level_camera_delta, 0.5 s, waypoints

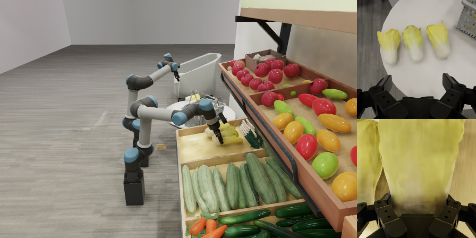R 269 787 1305, 39 91 13, 16 7 -98, 73. L 4 743 2508, 42 90 9, -3 12 -99, 85. Camera 1091, 0 44 90, 100 0 0

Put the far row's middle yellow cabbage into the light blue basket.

R488454498500500500460 L500500500500500500501
